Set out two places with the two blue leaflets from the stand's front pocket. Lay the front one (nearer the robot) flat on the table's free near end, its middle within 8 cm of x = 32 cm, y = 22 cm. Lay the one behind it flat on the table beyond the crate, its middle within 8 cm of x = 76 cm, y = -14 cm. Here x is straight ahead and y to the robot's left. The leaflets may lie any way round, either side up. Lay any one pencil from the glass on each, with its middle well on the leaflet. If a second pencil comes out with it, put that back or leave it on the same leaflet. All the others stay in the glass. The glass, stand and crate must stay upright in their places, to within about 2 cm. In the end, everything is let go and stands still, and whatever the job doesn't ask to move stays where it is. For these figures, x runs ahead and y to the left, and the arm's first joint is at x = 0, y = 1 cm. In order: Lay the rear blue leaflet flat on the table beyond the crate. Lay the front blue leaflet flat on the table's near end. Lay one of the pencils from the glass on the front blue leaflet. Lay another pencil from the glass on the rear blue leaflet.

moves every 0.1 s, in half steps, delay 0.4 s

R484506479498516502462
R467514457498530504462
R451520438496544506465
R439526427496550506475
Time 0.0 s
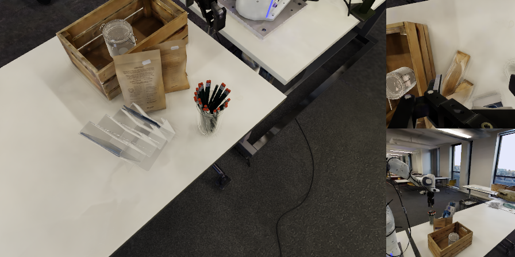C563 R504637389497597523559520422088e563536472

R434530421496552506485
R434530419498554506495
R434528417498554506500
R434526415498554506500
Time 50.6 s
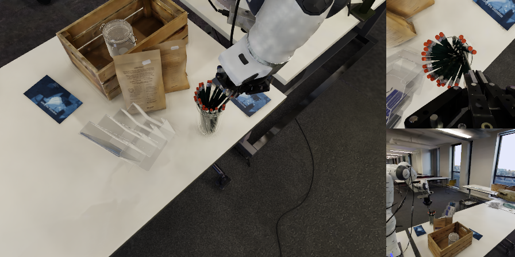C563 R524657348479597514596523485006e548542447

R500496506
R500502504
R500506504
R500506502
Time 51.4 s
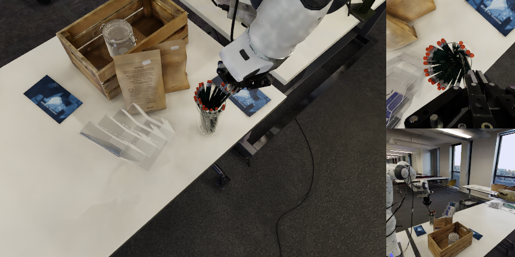C563 R524655351480597516597522487006e549541449

R500500496
R500500496
hold
hold
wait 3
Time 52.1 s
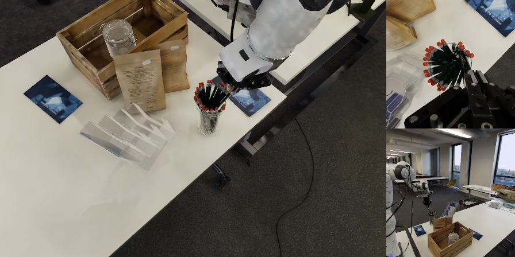C563 R524655351480597516597522487006e549541449

R504454494498496498494
R509408491498492494494
R502370494497478488494
R492346501495466482494
R479344512496458480494
R470350522496454478494
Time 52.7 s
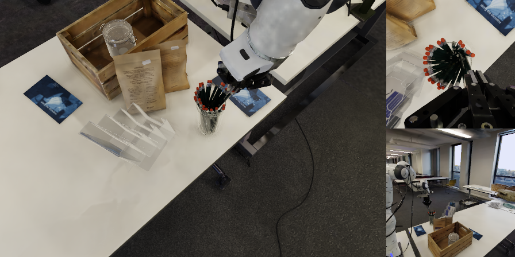C563 R525652350481597515597521488006e551540451

R472352526499452482494
R476354526501450484494
R488356525511450493494
R496358526516452499494
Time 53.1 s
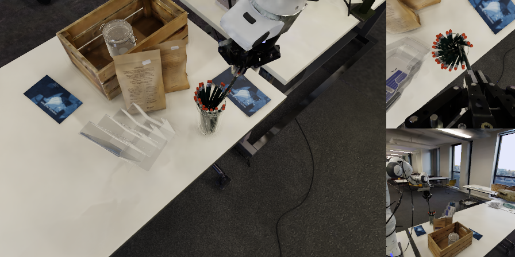C563 R524629350487599507599512506006e556538459

R511410543520458502494
R517462560522464504494
R519502570521470508494
R518536576519476508494
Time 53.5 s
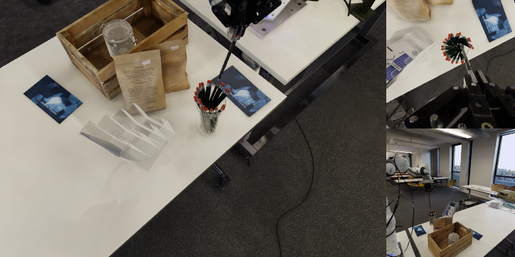C563 R521607354490599506595508530006e560536466

R516554579517482507494
R516566583515484507494
R507552563509488509494
R506558557507488509494
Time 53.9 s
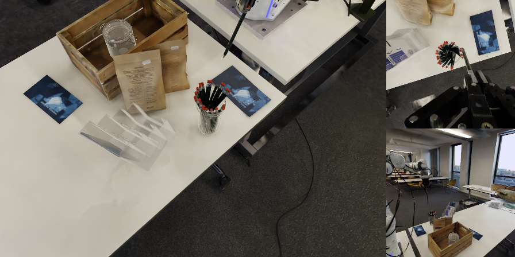C563 R525602362488599511589505545006e564536470

R506564553506488506494
R508576557508486507494
R505560544506490506494
R505564541506490504494
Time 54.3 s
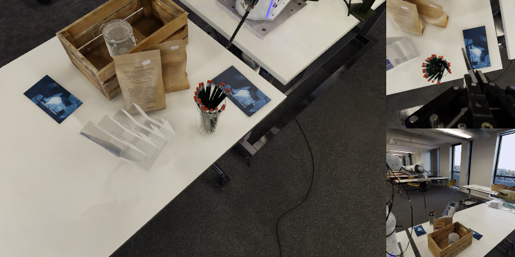C563 R528611372486598517586503551006e568536475

R505568539506488504494
R507580541508486505494
R505564533506490504494
R503566532506490506494
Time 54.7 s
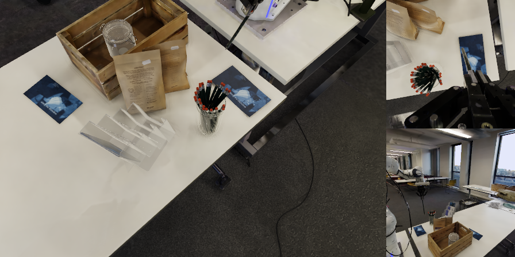C563 R530621379484597519583503555006e571537480

R504570530506488506494
R505580533506486506494
R502562526506488506494
R502564526506488506494
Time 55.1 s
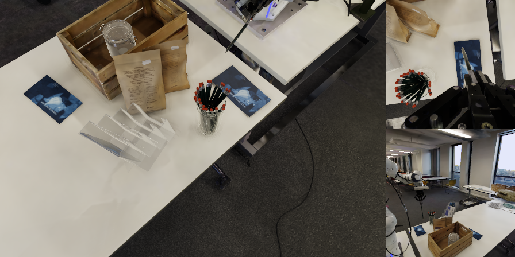C563 R532630383483596521581501558006e572537482

R500568524506488506494
R500572524505488508494
R502582522508488507494
R503588518508488507494
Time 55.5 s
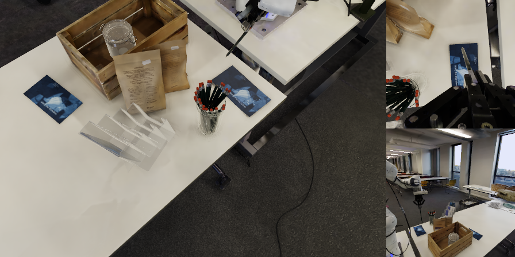C563 R533642388482596523579500561006e573537482

R503574510506490504494
R504580498506494504494
R507586489504498504494
R523582466
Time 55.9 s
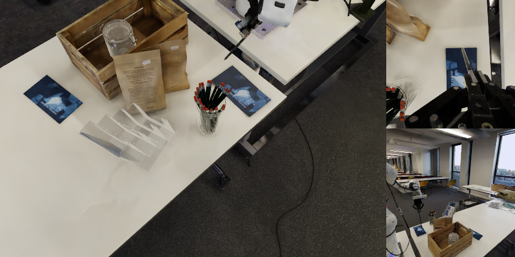C563 R534653393480595524576500565006e572537481

R538578449
R541564441
R545562431
R548564424
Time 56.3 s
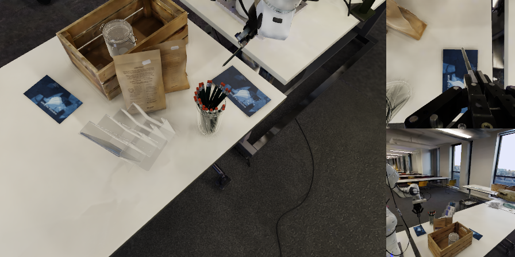C563 R535663394478595524574500567006e570537477

R546566425
R548578427
R547588431
R545590437
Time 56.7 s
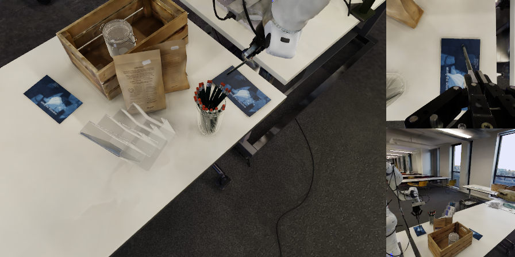C563 R541672388476594524573501568006e564537466

R543598443
R540600447
R536596453
R527576460
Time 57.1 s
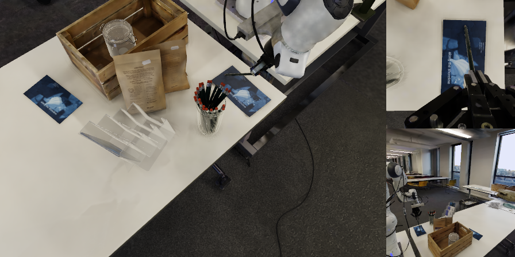C563 R546681381476594524573502568006e556539453

R521566466
R516558469
R514554471
R512550473
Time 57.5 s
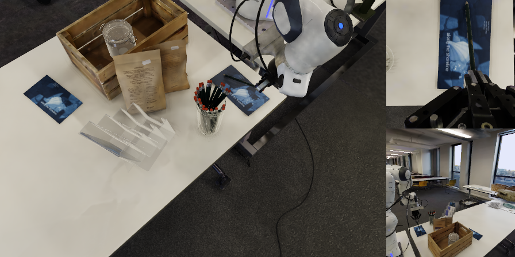C563 R551693377477594525573500568006e549544441

R512544475
R510540475
R510538477
R510536477
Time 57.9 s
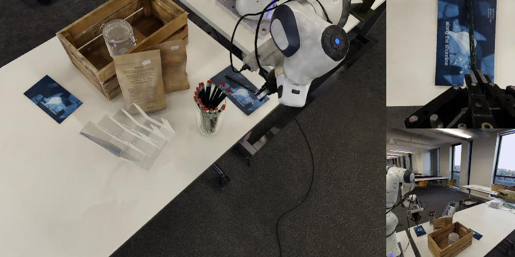C563 R552699375477594526573499568006e546548435

R510536477
R510532477
R510528477
R508522479
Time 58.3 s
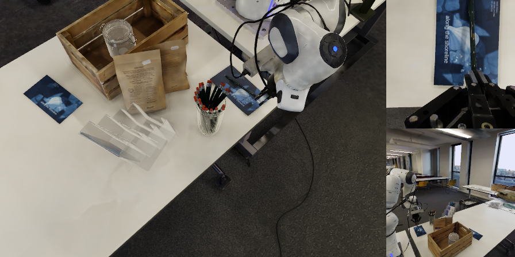C563 R553702375477594526573499568006e545550431

R508518479
R508516479
R508514479
R507514483
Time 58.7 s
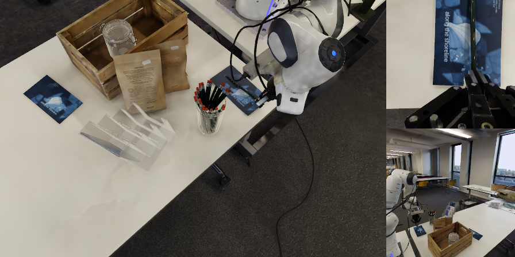C563 R553704375478594526574499568006e544552430

R507512489
R504508494
R502502498
hold
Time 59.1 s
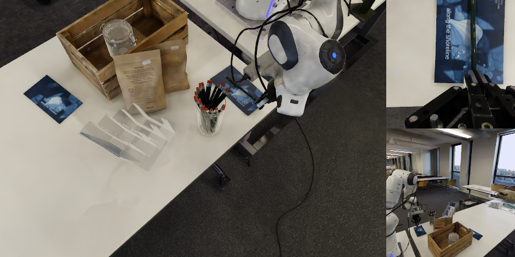C563 R553705373477594525574500567006e544553428

R498494502
R498494502
R498494502
R498494502
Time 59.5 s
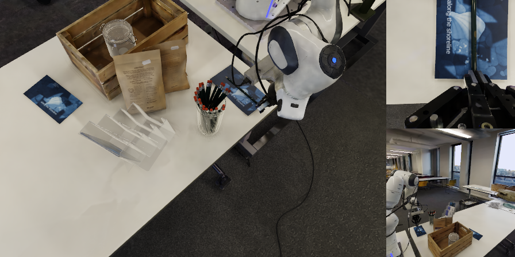C563 R554707372478594526574499567006e543554427

R498494502
R498494502
R498494502
R498494502
R498492502500500500530
R500490502500500500530
R502468498500500500529
R506448496500500500519
R502422494500502502510
R494402494500504502500
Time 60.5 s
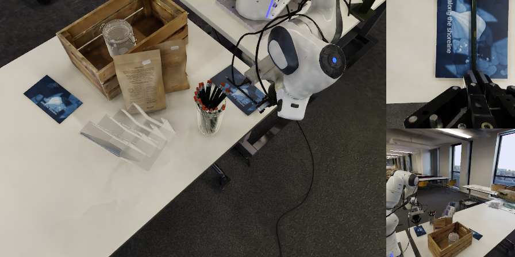C563 R554706371478594525574500567016e543554427

R481384488496508504500
R469372486492510505500
R457362483487514507500
R451358482485518509500
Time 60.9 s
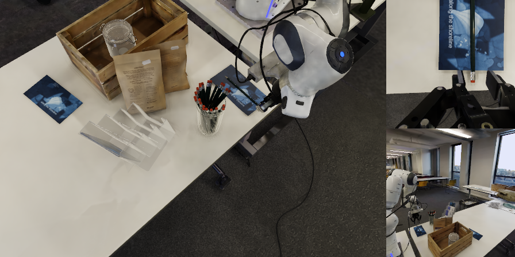C563 R555700369477595523575502566036e545551430

R445358482481520511500
R443360480479522510500
R436370475475526510500
R428380470473530510500
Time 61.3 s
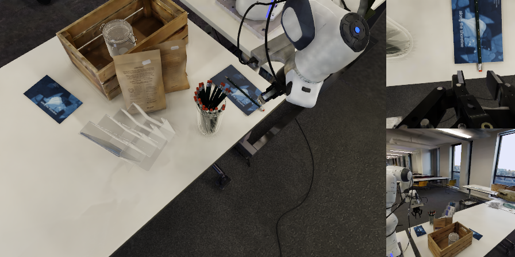C563 R551683364475595518580509560036e550544442

R436414473475528506500
R449448480482524503500
R465476483488518499500
R475492484490514497500
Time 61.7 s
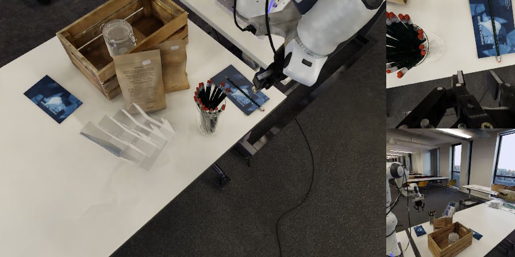C563 R541660357470595507585524546036e558538455

R481498484492512497500
R481498484492510497500
R481496484492508497500
R479494484494508500500
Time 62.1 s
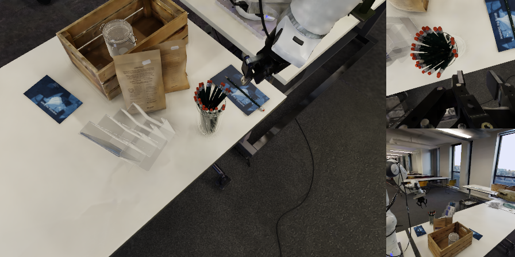C563 R534652354467594502588530536036e560537460

R479494486494508500500
R483496489496506500500
R487498491
R489500493
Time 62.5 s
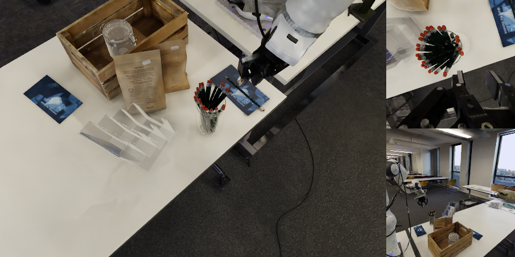C563 R532651353467595500590531531036e560537460

R490500493
R490502495
R492502495
R494502496
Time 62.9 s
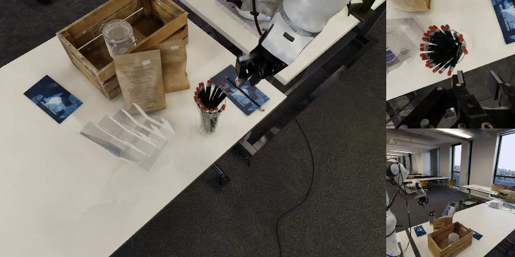C563 R531651352467595499591532528036e560537460

R498504496
R500504496
R502504496
R502504496
R502504496
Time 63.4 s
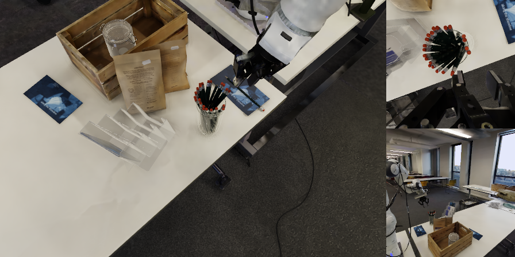C563 R530650352467594499591532528036e559537460

R502504498
hold
hold
hold
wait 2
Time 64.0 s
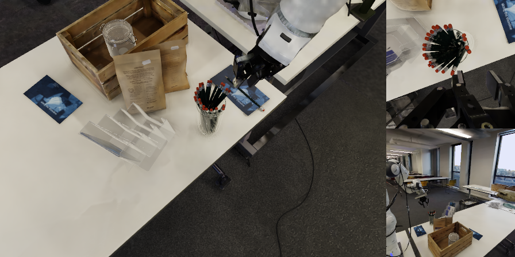C563 R530651351468595499591532528036e559537460

R489526509504498500500
R479546514506496500500
R472562520508496499500
R476556520508498499500
R479552516
R483544511
